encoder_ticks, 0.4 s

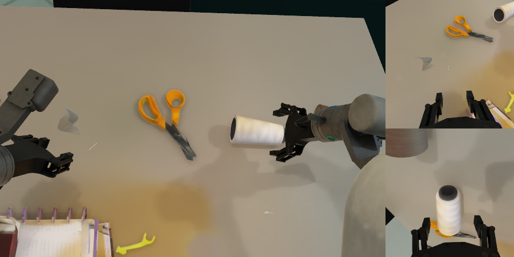R joints 22 1 -9 -83 114 -11 -73, 544 -104 61, 46 32 -83, -89 13 -44, 72. L joints -41 87 63 -110 -73 24 -12, 447 302 153, 59 -42 -69, -57 -82 0, 41. Camera -1 194 854, 57 -13 -81, -8 -99 11
2296,2058,1944,1099,3348,1918,1216,72,1576,3041,2760,797,1220,2326,1915,41

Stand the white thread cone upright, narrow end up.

2455,2064,1898,1350,3436,1896,1197,72,1576,3041,2760,797,1220,2326,1915,42
